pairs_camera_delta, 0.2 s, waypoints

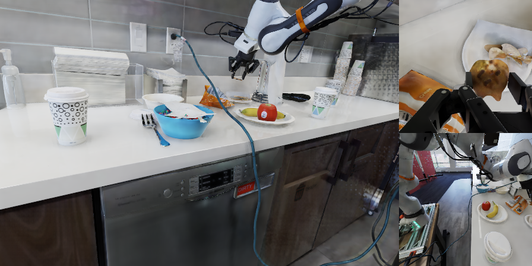R 178 -261 1069, -18 59 78, 98 5 19, 49. Camera 247, 9 -93 -35

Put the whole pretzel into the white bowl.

position x=-8 y=-6 z=-59 rotation rx=-1.4 ry=-2.4 rz=-3.0 grip=-1
